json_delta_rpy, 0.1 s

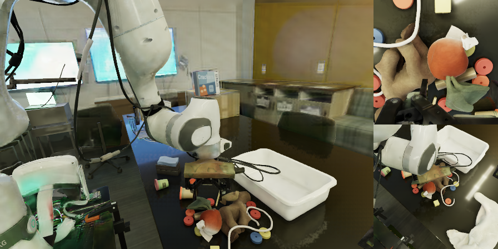R 508 29 123, 1 1 -100, -86 51 0, 82. Camera 261 -432 555, 36 88 -30, 92 -40 -7

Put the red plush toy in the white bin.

{"arm": {"position": {"x": 0.3, "y": -2.3, "z": 0.0}, "rotation": {"roll": 0.0, "pitch": 0.0, "yaw": 0.6}}}
